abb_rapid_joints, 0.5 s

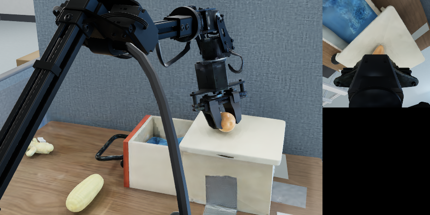R joints -11 46 -43 -13 91 -62, 426 -132 124, -14 -24 -96, 77 -64 5, 29. Camera -173 -244 389, 87 32 -38, 34 -94 0
MoveAbsJ [-11.4,45.9,-42.9,-12.8,90.6,-61.7], vmax, fine, tool0;
g_MoveTo 29.2;

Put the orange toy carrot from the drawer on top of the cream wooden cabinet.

MoveAbsJ [-11.0,46.2,-45.2,-12.7,93.1,-61.3], vmax, fine, tool0;
g_MoveTo 46.3;
